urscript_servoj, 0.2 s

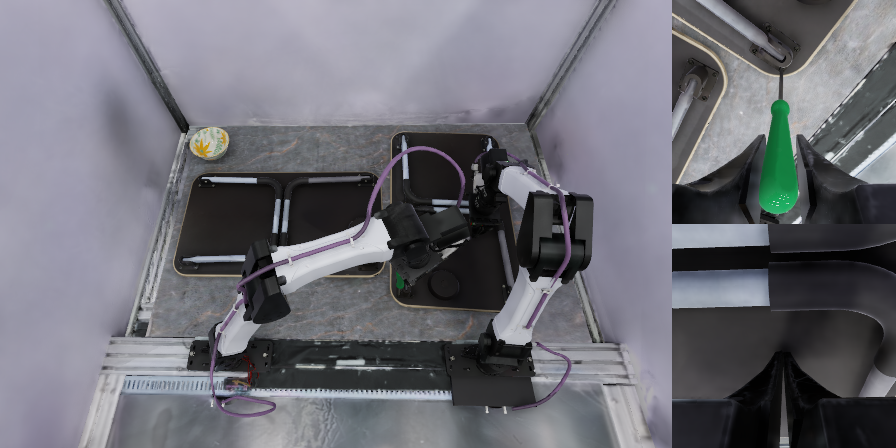R joints -4 113 75 -48 0 0, 338 -328 23, 8 1 -100, -7 -100 -1, 0. L joints -70 121 121 -73 -5 -12, 158 -107 170, 17 -25 -95, -84 -54 0, 22. Camera -134 17 944, 47 4 -88, 2 -100 -3
servoj([-0.0754, 1.9728, 1.3124, -0.8399, 0.0007, 0.0085]) # right
rq_move(255) # right
servoj([-1.2212, 2.1190, 2.1206, -1.2734, -0.0820, -0.2033]) # left
rq_move(191) # left

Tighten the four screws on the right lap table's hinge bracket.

servoj([-0.0739, 2.0055, 1.2810, -0.7826, 0.0030, 0.0089]) # right
servoj([-1.2075, 2.1178, 2.1088, -1.2670, 0.0077, 0.0845]) # left
rq_move(255) # left
